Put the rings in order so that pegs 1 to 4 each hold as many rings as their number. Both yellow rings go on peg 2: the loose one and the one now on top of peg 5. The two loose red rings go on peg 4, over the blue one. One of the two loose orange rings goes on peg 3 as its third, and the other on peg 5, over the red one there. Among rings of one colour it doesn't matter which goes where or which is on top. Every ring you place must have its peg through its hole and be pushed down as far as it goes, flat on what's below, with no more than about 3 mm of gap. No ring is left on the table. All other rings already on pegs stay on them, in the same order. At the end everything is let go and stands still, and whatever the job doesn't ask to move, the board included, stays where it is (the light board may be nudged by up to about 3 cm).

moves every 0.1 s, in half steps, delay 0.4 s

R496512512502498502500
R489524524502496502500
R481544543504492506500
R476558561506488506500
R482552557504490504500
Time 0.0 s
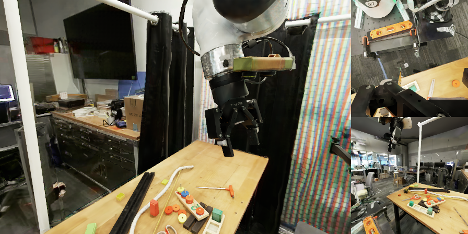C514 R535543330522594474417503444081e619467283

R482554561504488504500
R478556567506488506500
R476560575506486508500
R484546560504490506500
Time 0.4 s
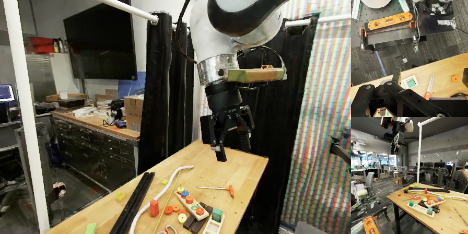C514 R531549335520595477419502441081e617466285

R484548560504488506500
R480552565506488506500
R476560573508486508500
R482548559506490506500
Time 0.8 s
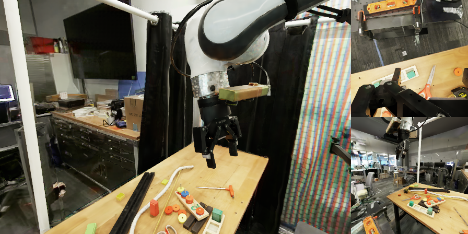C514 R528558343518596480422501437081e612465290

R482552561506488506500
R480554567506488506500
R478560575508486508500
R484550562506488506500
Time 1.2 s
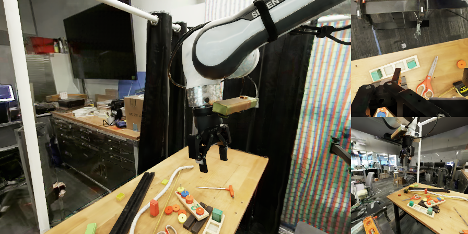C514 R524565351515597483425500434081e607464295

R482552563506488506500
R480554567506486506500
R476560575508486506500
R482548563506488504500
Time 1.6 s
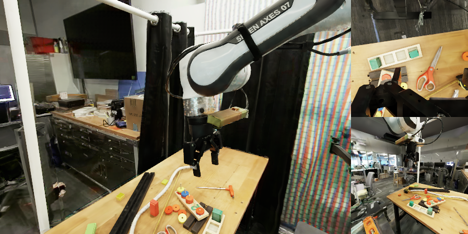C514 R521573359512598487429500430081e602464300

R478550565504488504500
R474550571506488506500
R470556579508486508500
R476546567506488506500
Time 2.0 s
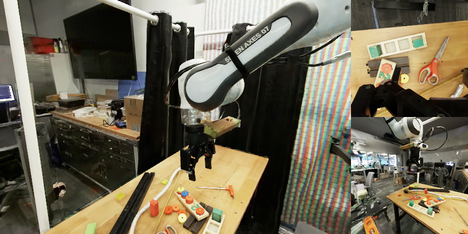C514 R518582367510599490432500426081e597465306

R474550569506488506500
R472552573506486506500
R470552575506486506500
R476542563504488504500
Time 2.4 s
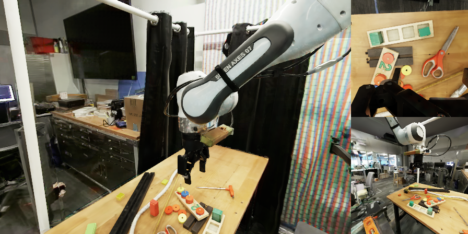C514 R514590375507600493436499423081e591466312

R478538559504490504500
R480532553506492504500
R482528551506492504500
R487524546504492504500
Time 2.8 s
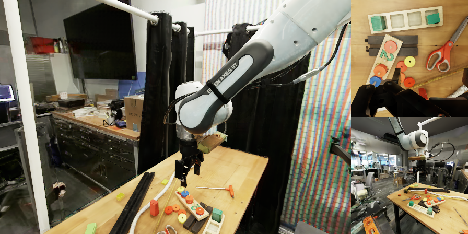C514 R511597382504600496440499420081e586469319

R489520542504492502500
R491512536504494502500
R491510532504494502500
R491508530504494502500
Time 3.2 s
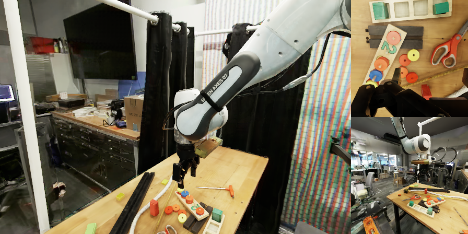C514 R509602387502600497442499418081e583471324

R493510532504494502500
R493512534504494502500
R495512532504494502500
R495508528
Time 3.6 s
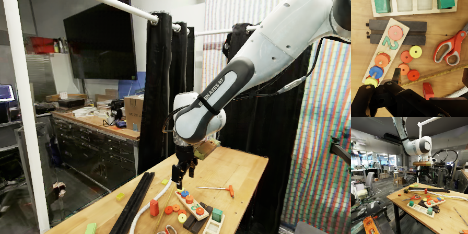C514 R507604389501600498444499417081e581473326

R497504524
R497500522
R499498522
R499498520
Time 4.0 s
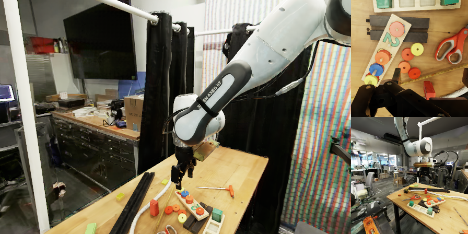C514 R507606391500600499445499417081e580473327

R499498518
R500500510
R500500506
R500500500
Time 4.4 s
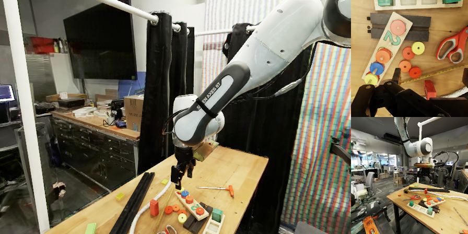C514 R507606392500600499446499416081e580474328

hold
hold
hold
R498514498502502500474
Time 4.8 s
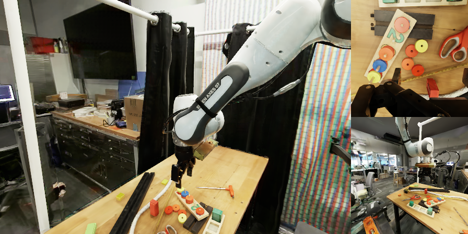C514 R507606394500600500446500416081e579474328

R498528496506504500474
R498552492512506502476
R498572486518510503485
R499588480522512503493
R497596476524512505500
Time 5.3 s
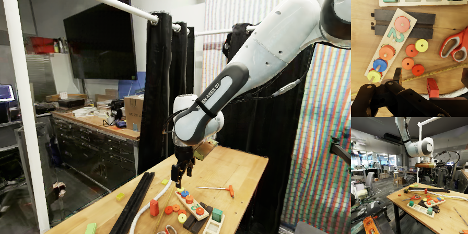C514 R506607394500600501447501415070e578475329

R497584478520512505500
R499584480520512505500
R498580484520512505500
R498574486520512505500
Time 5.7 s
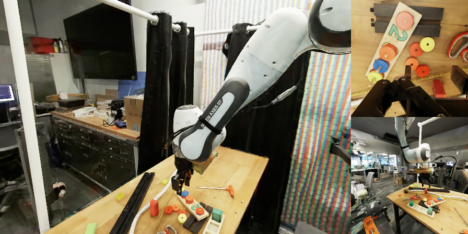C514 R505618394498599512445509417055e574478331

R498552486514510504500
R498544492510510504500
R498536498508510504500
R500532502506508504500
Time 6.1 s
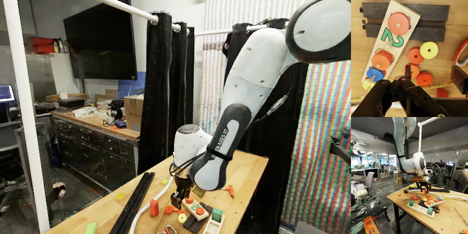C514 R505631392497597522442516420055e565483332

R500530502506508502500
R498526502506506502500
R496522504504506502500
R494520504504506502500
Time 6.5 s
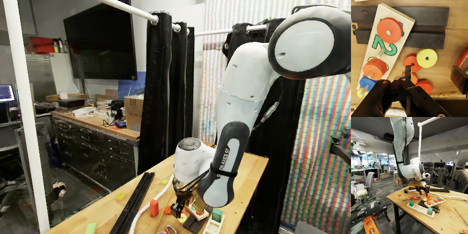C514 R505638391496596527440519422055e558487330

R494518506502506502500
R496518508
R496516506
R496510504
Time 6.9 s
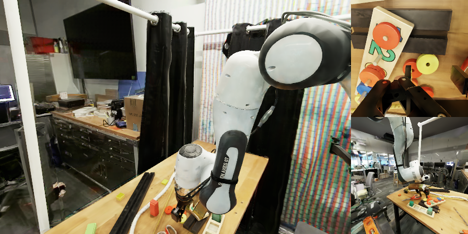C514 R505642392496596528439520423055e554490329

R496506504
R496502502
hold
hold
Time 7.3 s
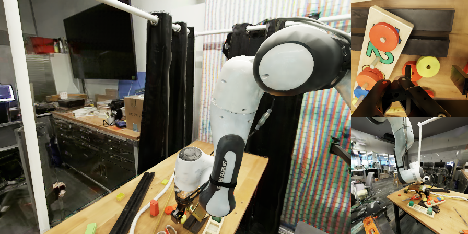C514 R505644392496596528439520423055e553492330

hold
hold
hold
hold
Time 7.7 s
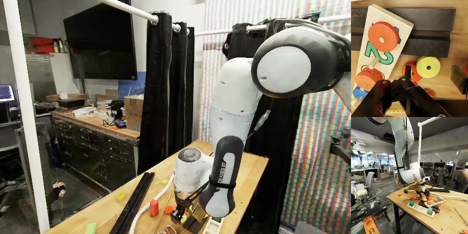C514 R504644392496596528439520423055e552493330

hold
hold
hold
hold
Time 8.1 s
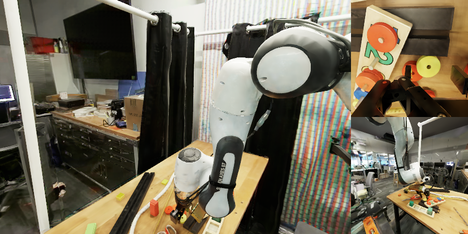C514 R504644393496596529437520425055e552493330

hold
R500504504
R500506506500504500500
R500510506
R502512506500506502500
R500514506
R500516506
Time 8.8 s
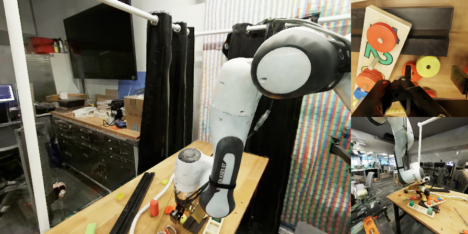C514 R504644393496596529437520425055e552493330

R500514504
R498512504
R500508504
R500506502
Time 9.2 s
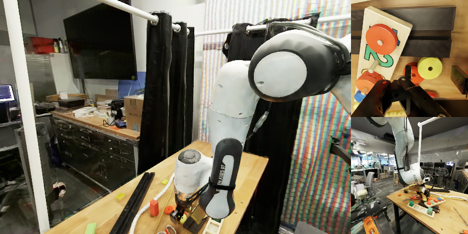C514 R505646393496596529436520426055e551495330

R500504502
hold
hold
hold
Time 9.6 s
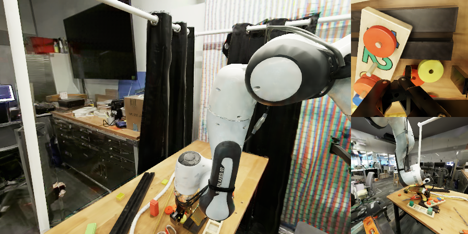C514 R505648394496596529436520426055e550496331

R500500500498502500460
R500500500498502500460
R500502500498502500460
R500502500498500500460
R500502498498500500464
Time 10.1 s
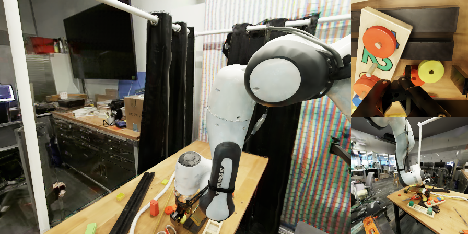C514 R504648394496596529435520426053e550496331

R500502498500498500464
R502502498500498500464
hold
hold
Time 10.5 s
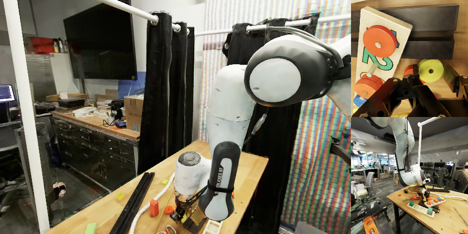C514 R504648394496596529434519427035e550496331

hold
hold
hold
hold
hold
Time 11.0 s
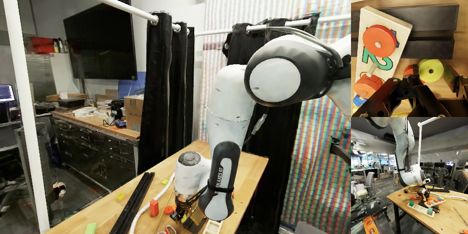C514 R504648394496596529435519427035e550496331

hold
hold
hold
hold
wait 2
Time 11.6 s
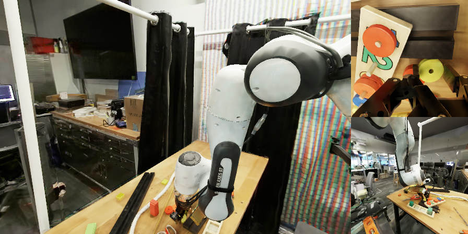C514 R504648394495596529435519427035e550496331

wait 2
R504486492
R508472484
R509446476
R509418470
R509396478498502498490
R512382488496502498490
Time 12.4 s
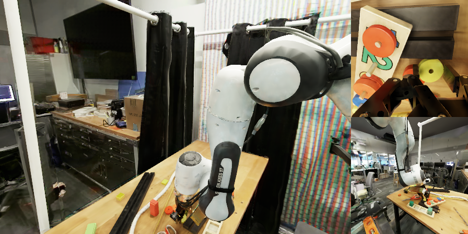C514 R504648394495596529435519427035e550495330

R526396513484502494490
R527420517482502495490
R539436539472500493490
R548450558466500493490
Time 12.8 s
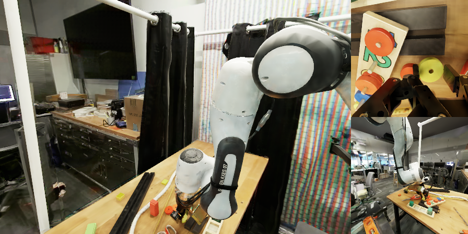C514 R505641391495596529435519426035e555491330

R546458565462500493490
R532460563468498493490
R522470553472498495490
R511484540474498495490
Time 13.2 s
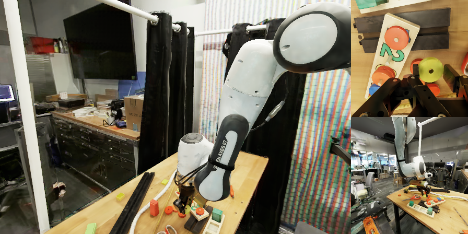C514 R510635394498599516434511425035e566485335

R505494532476498495490
R501498530480498495490
R495500526488498498490
R493500520494498498490
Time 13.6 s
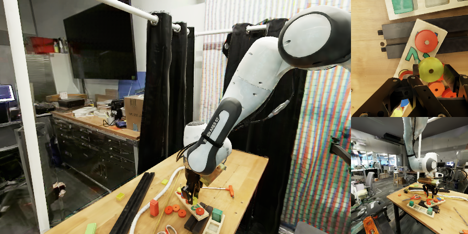C514 R517632402501600500434501425035e573485343

R492500516
R494498514
R494496516
R493492518
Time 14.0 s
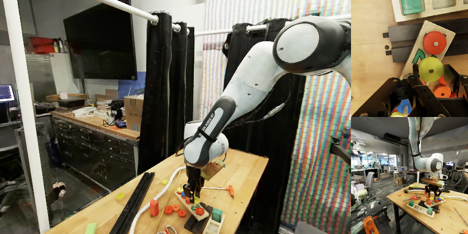C514 R519635404502600493435497424035e574488347

R494494516
R496494516
R496494516
R496494516
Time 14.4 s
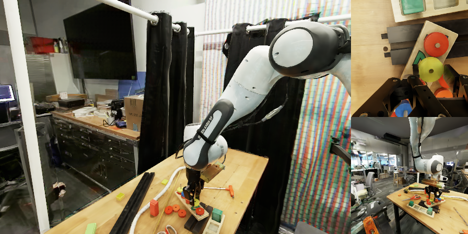C514 R519637404503600493435496424035e573489349

R496494516
R496494516
R496494514
R498494512
R498494512
R500494510
R500492506
R502492504
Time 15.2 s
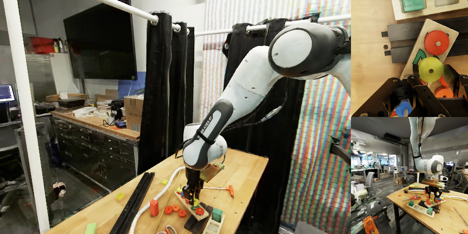C514 R518637405502600493435496424035e573490349

R500492500
R500492500
R500492498
R502494498
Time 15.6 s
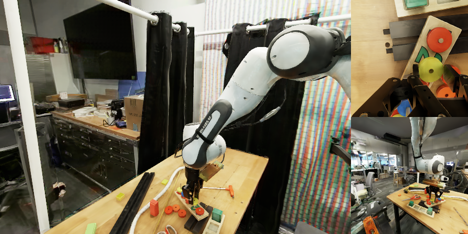C514 R518637406503600492435496424035e573490350

R502494498
R502494498
R502494498
R502494498
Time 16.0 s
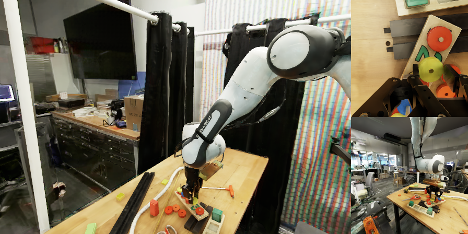C514 R518637406503600492436496424035e573490350

R502494498
R502496498
R502496496
R504498496
R504500496
R504502496
R502502496
hold
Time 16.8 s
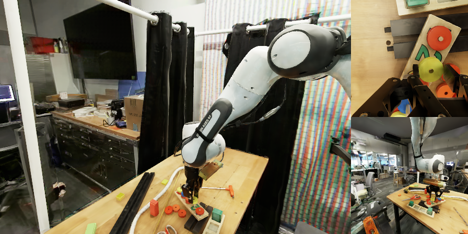C514 R518636406503600492436496424035e573490350

hold
hold
hold
hold
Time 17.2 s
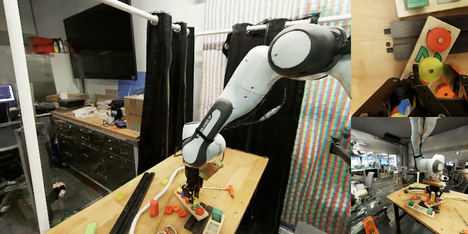C514 R518636406503600492435496424035e574490349

R498498502
R500498502
hold
R500502502
hold
R500506502
R500504502
R500504502
R498504502
R498504502
R498504502
R498504502
R498504502
R498504502
R498504502
R498504502
R498504502
R500504502
R500504502
R500504502
hold
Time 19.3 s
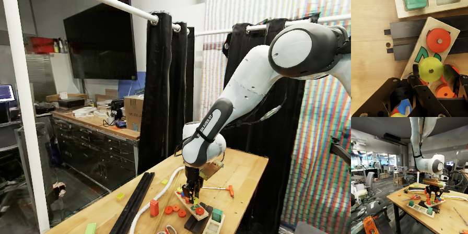C514 R518636406503600492435496424035e574489349

hold
hold
hold
hold
hold
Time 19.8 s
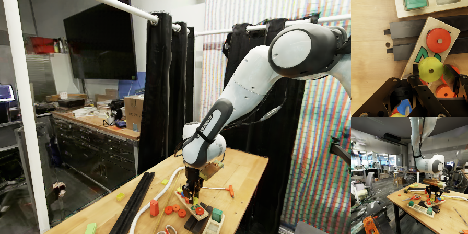C514 R518637406503600492435496424035e574490349

R500496504
R498494504
R498496504
R498498502
hold
R498500502
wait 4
R498502502
R498504502
R498504502
R498506502
R498506502
R498506502
R498504502
R498506502
R498506502
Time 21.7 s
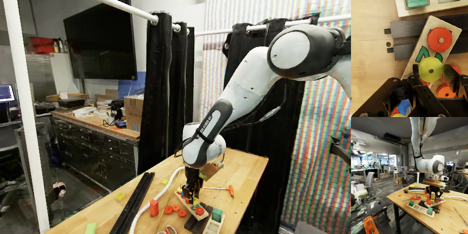C514 R518637406503600492435496424035e573490350

R498508502
R498510502
R498512500
R502518498
R504522494
R500500500
hold
hold
hold
R502496496
R504492494
R504492494
R504492494
R504494494
R504496494
R504496494
R504496494
R504496494
R504496494
R504496494
R504496494
R504496494
R504496494
R504496494
R504496496
R502496498
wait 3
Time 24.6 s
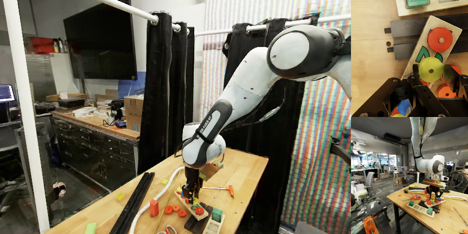C514 R518637406503600492435496424035e573490350

hold
hold
hold
hold
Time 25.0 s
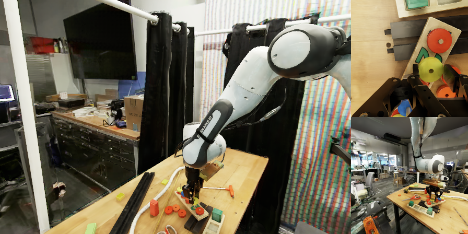C514 R518637406503600493435496424035e574490350

R498498500
R498494500
R498496500
R498498500
R498502498
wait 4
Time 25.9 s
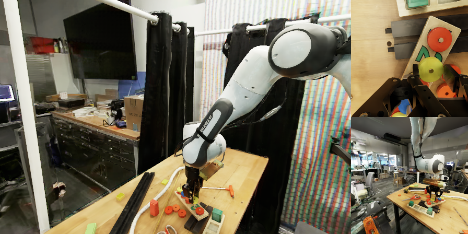C514 R518636406503600493435496424035e574490349

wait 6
R500500502
R500500504
hold
R500502504
R500504504
R498504504
R498504504
R498504502
R498504502
R498504502
R498504502
R498504502
R498504504
R498504504
R498502504
R498500504
hold
hold
hold
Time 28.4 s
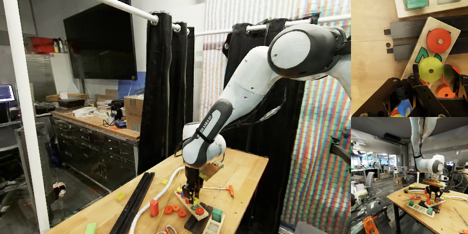C514 R518637406503600492435496424035e573490350

hold
hold
R502502500
R502502498
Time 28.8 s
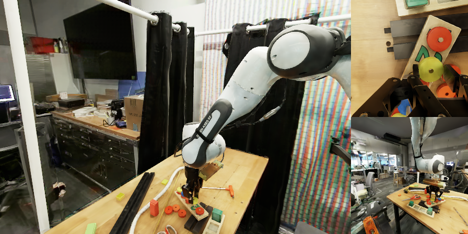C514 R518637406503600492435496424035e573490350

R502504498
R500506498
R500506500
R500504502
R498504504
R496504504
R496504504
R496504504
R496506504
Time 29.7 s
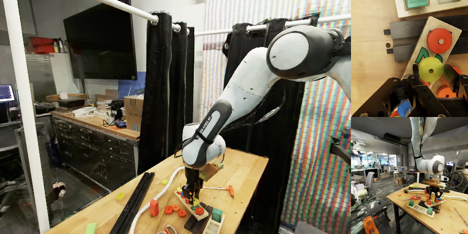C514 R518638406503600492435496424035e573491350

R498506502
R498510500
R500514500
R500518500
R498522502
